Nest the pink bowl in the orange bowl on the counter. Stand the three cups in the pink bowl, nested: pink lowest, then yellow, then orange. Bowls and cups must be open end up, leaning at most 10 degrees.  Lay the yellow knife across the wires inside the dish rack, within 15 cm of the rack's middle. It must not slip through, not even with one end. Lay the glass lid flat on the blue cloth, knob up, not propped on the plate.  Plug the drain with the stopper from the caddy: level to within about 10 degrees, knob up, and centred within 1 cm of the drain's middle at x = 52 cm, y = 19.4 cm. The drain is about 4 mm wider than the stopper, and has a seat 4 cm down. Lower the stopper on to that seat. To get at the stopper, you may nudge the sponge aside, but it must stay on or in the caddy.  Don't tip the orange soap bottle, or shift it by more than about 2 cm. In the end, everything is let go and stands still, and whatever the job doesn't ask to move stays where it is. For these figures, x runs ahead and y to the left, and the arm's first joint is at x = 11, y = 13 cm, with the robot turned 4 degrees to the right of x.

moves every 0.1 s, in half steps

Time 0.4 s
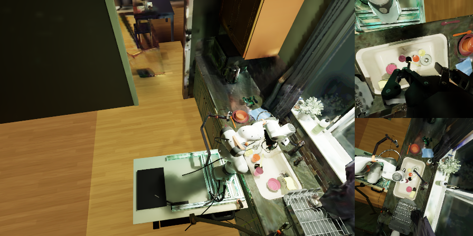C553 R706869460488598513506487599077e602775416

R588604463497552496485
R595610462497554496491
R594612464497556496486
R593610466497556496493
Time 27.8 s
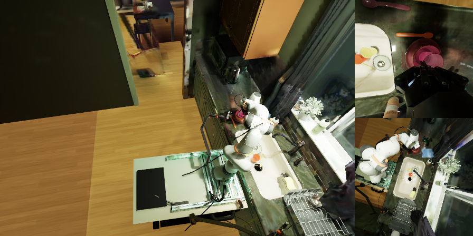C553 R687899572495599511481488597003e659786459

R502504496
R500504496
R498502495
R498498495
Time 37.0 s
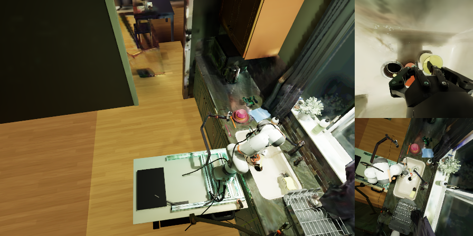C553 R704958480495599514482485597035e681793444

R510520507
R508518506
R506516506500500500464
R503512504500500500464
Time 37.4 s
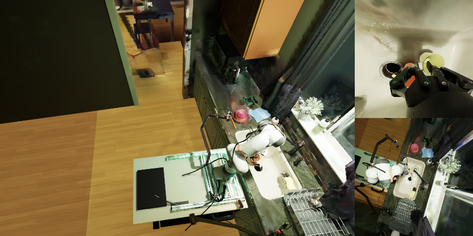C553 R705961481495599514483485597027e683795445

R502506501500498500468
R501500498498498499478
R501496498498498499487
R502494496
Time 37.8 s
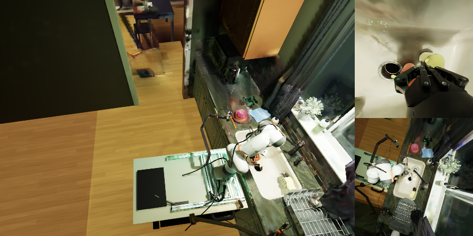C553 R705962482495599514483485597004e684797445

R500494496
R501494494
R501494494
R501494494
R499466493
R498436495
R497390494
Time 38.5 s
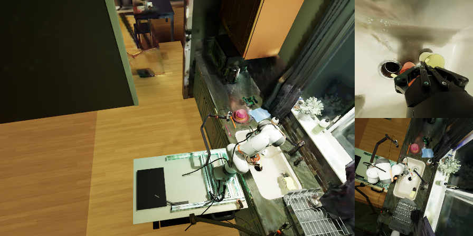C553 R706960482496599514482485597004e681794445

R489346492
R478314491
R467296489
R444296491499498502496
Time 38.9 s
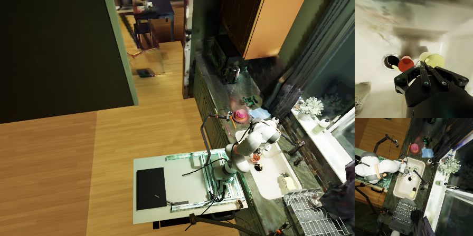C553 R707939485495599515481484597002e662781441

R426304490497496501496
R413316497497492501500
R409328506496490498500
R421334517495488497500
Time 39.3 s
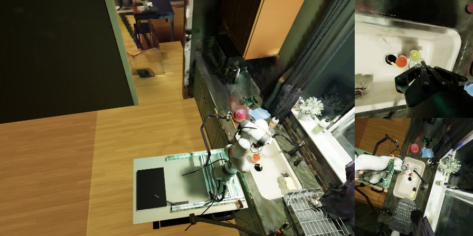C553 R699914490494599516475483595000e637771430

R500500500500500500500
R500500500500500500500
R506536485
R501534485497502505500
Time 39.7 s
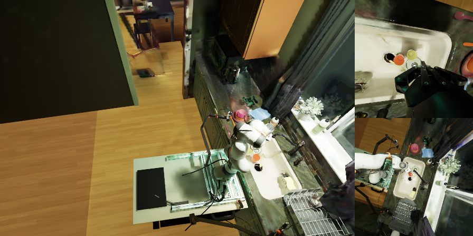C553 R698910493495599516474483595000e631770426

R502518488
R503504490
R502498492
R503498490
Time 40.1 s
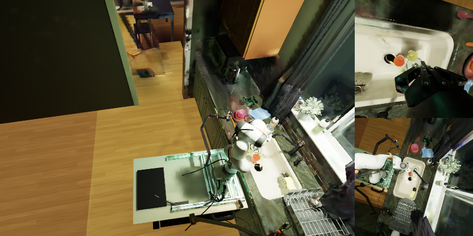C553 R698912493495599516474483595000e633770428

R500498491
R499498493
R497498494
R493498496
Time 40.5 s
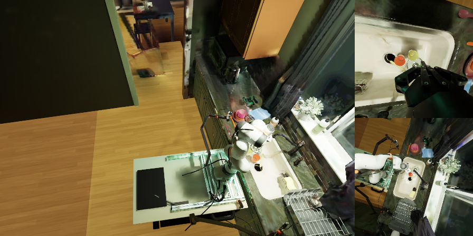C553 R699912492495599516474483595000e633770428

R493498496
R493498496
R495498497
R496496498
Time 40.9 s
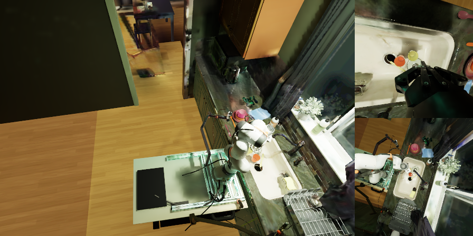C553 R698912492494599516474483595000e633770428

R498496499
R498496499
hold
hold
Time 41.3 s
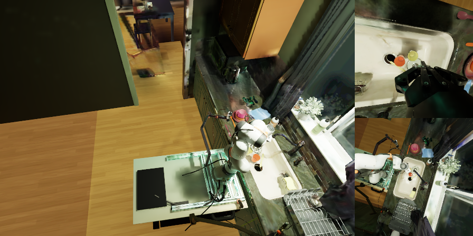C553 R698911492494599516474483595000e633770427

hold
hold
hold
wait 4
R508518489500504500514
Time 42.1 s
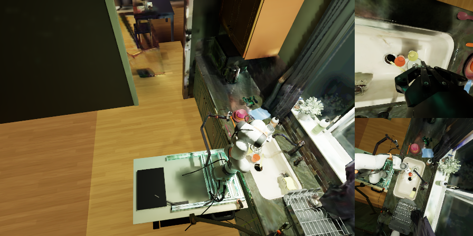C553 R698911491494599516474483595001e633770427

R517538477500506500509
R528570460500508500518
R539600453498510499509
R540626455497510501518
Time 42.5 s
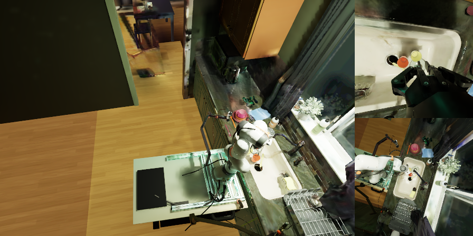C553 R700918486495598517478483596021e638771430

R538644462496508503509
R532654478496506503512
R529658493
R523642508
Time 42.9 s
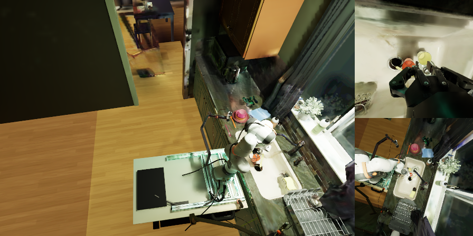C553 R703936480495599515482484597034e655776438

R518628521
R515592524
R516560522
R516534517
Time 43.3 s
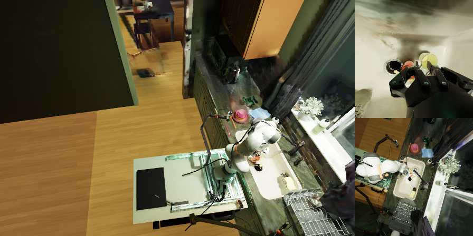C553 R703948481493599514482485597034e668784444

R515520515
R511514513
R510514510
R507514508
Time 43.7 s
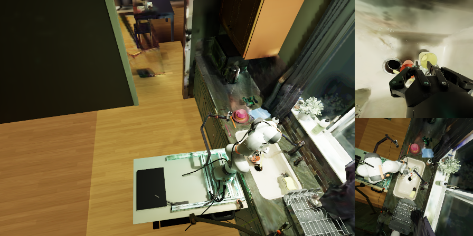C553 R704948482494599515482484597034e670785444

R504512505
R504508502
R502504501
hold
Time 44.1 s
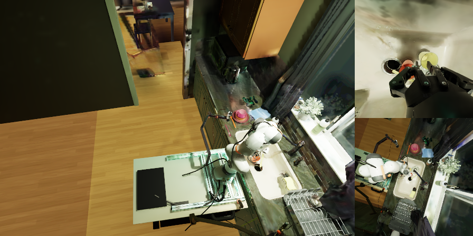C553 R705950482494599515482484597034e672786445

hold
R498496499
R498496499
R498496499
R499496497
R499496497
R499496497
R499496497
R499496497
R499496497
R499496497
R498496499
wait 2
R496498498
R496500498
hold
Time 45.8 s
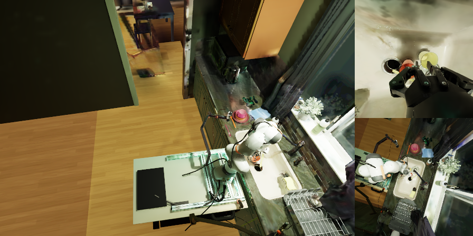C553 R705950482494599515482484597034e671786445

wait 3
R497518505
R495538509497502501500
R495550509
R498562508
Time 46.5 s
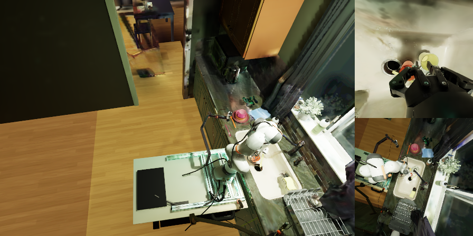C553 R703952482494599514482485597034e673787446

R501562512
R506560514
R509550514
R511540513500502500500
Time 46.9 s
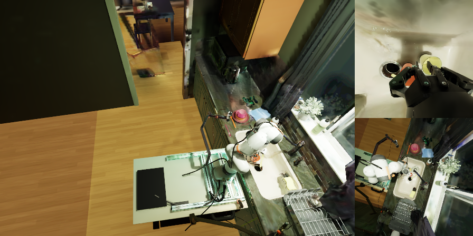C553 R702957483494599513482486597034e677792448

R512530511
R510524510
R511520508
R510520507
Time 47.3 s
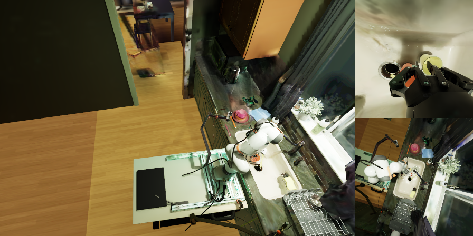C553 R703958483494599513482486597034e679793448

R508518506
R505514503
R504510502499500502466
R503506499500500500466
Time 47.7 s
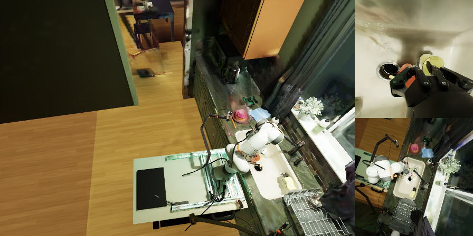C553 R703961484494599514483486597026e681795449

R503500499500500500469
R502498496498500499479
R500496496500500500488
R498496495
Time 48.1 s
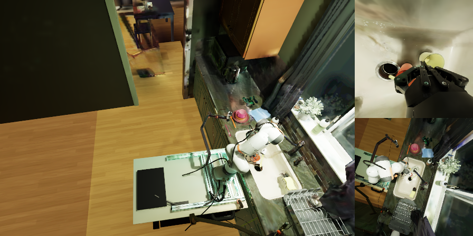C553 R704961485494599514483485597004e681796449

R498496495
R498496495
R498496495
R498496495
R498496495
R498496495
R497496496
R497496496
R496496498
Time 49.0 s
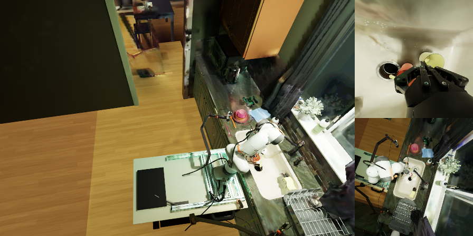C553 R704961484494599514483486597004e681796449

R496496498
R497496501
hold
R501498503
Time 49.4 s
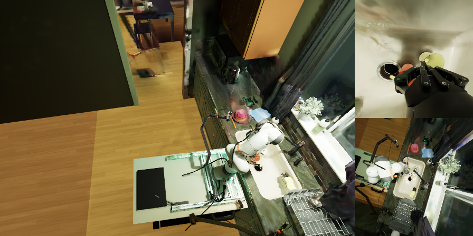C553 R704961484494599513483486597004e681795449

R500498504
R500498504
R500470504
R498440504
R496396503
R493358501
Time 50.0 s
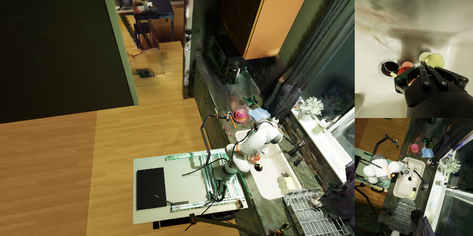C553 R705954484493599514482485597004e674790447

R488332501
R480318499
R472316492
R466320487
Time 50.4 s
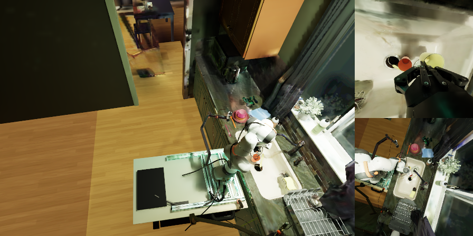C553 R704930485493599515481484597004e651775438

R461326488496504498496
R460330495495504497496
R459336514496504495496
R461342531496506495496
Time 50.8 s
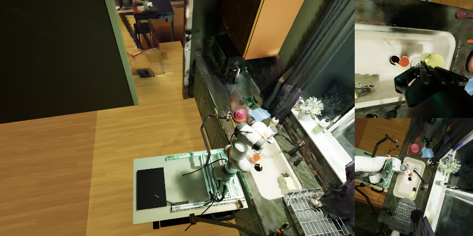C553 R699905486493599515480484597003e628770422

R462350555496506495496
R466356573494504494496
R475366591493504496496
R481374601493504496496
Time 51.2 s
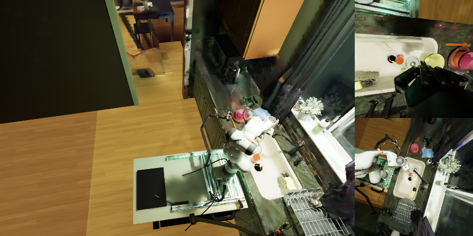C553 R692884497494599515480484597003e615771414

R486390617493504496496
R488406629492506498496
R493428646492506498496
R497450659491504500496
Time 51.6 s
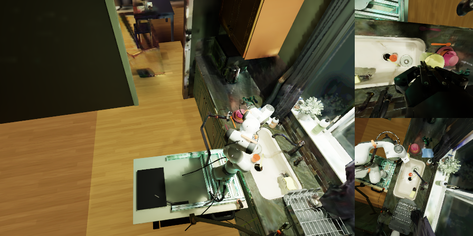C553 R688868514497599516480484597003e615771416

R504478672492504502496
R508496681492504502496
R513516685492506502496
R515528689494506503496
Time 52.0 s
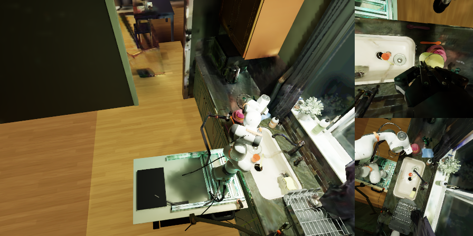C553 R685865535498599514479486597003e626771427

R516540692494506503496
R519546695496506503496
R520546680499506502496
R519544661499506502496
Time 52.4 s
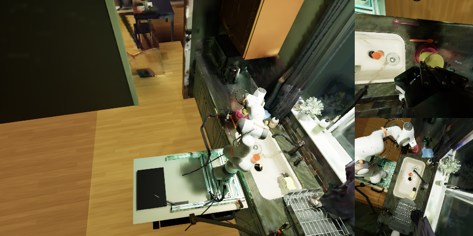C553 R685869557497599512479488597003e640773441

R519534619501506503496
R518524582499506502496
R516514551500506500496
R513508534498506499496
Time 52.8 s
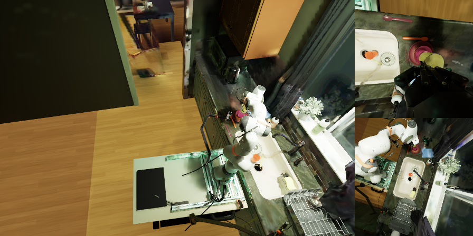C553 R686872566496599512480487597003e648777449

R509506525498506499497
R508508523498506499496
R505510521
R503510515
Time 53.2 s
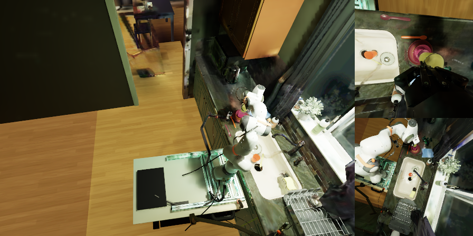C553 R687872568497599512481488597003e649778450

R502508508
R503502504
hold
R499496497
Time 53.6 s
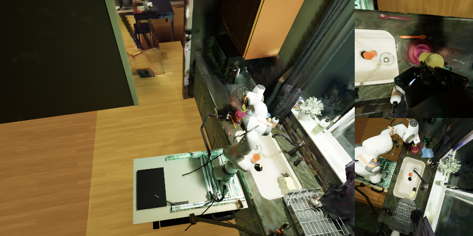C553 R688873570497599512482488598003e650779452

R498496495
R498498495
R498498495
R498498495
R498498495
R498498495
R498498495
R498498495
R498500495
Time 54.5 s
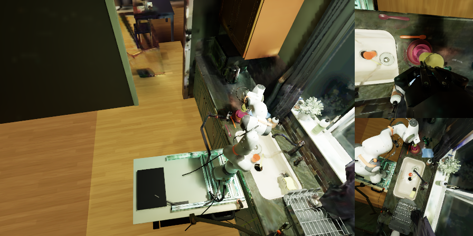C553 R688873570497599512482488598003e650779452

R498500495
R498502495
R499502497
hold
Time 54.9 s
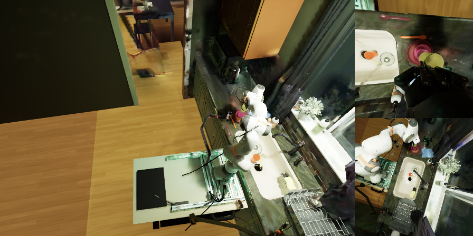C553 R687873569497599511482488598003e650779451

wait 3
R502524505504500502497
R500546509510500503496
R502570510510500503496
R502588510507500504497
